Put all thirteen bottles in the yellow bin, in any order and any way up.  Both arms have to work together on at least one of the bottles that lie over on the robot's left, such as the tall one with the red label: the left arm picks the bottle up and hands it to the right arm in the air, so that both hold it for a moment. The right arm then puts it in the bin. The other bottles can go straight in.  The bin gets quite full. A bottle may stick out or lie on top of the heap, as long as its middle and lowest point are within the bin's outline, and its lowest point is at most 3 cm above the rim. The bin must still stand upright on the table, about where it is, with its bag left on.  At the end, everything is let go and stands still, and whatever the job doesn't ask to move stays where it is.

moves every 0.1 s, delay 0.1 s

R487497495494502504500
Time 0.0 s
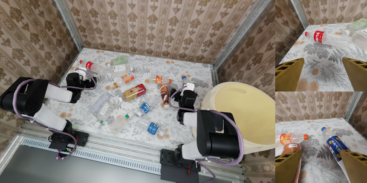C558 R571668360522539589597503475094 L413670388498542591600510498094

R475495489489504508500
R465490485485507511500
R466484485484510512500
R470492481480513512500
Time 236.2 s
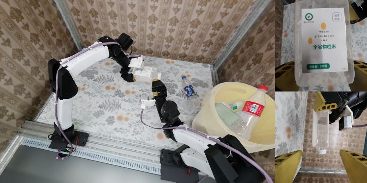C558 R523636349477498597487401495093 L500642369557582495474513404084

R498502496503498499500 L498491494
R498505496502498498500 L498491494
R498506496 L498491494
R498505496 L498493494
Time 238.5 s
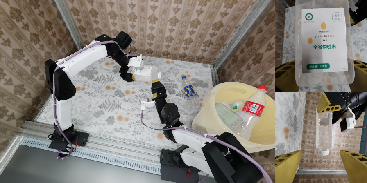C558 R522635348475494597486401490093 L500638367558581495474513404084

L500502501
L500502500
L500502500
L500502500
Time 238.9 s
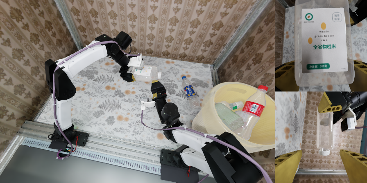C558 R522636348475495597486401491093 L500638367558581495474513404084

L500502500
R496495512 L500502500
R493491522 L500502501
R491488529500500499500 L500502500
R492482524 L500502500
R495484522503500501500 L500502500
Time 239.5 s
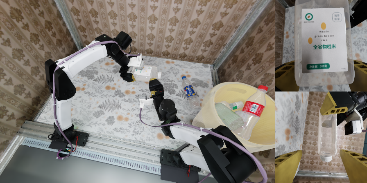C558 R520636352475497597485401493093 L500638367558581495474513404084

R497490520
R496492522
R497487519503500501500
R497484517504500501500
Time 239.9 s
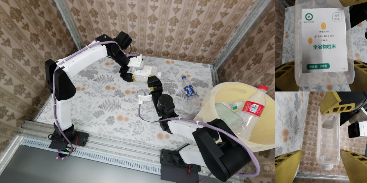C558 R518637357475499597484401495093 L500639367558581495474513404084

R498484516504500501500
R498487516504500501500
R499488514504500501500
R499488513504500501500
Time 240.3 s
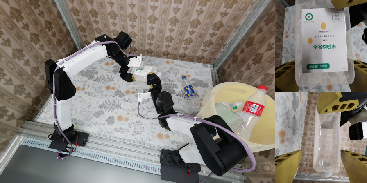C558 R517636360474499597484401495093 L500639367558581495474513404084

R500485512505501502500
R500483511505501502500
R501483510505501502500
R501483508505501502500
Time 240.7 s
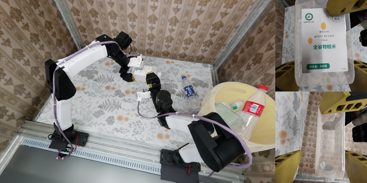C558 R517637361474500597484401495093 L500639367558581495474513404084

R501484508505501502500
R501484508505501502460
R501484508505501502460
R502487506504501501460
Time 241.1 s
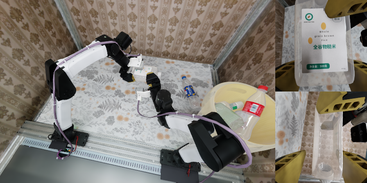C558 R516635362474498596485401493065 L500639367557582495474513404084

R502497503501501500460 L501497501
R501497502501500500460 L500497500
R501497502501500500460 L500498500
R501497501501500500460 L500498499
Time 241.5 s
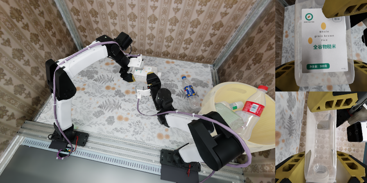C558 R516633363474496596485401492048 L500639368558582495474513404084

R501498501501500500460 L500498499
R501498500 L500498499
R501498500 L500498499
R500498500 L500498499499500500514
R500498500 L500498499499500500511
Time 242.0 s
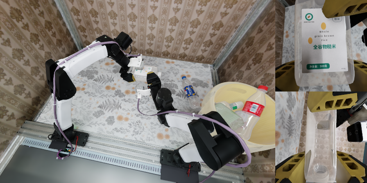C558 R517633363473496596485402492048 L500639368558582496474513404084

L500498499499500500510
R500498499
hold
hold
